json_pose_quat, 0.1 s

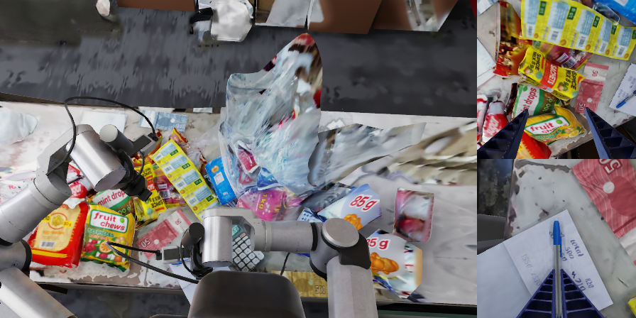R 254 114 18, -6 33 -94, 99 17 0, 9. L 407 266 194, 21 -5 -98, -56 -82 -8, 77. Camera 71 -12 1100, 42 1 -91, 5 -100 1
{"right": {"position": [0.254, 0.114, 0.018], "rotation": [0.130, -0.635, -0.754, -0.111], "gripper": 0.009}, "left": {"position": [0.407, 0.266, 0.194], "rotation": [0.007, -0.948, 0.298, -0.109], "gripper": 0.077}}

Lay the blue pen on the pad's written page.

{"right": {"position": [0.255, 0.114, 0.018], "rotation": [0.131, -0.635, -0.753, -0.112], "gripper": 0.026}, "left": {"gripper": 0.076}}
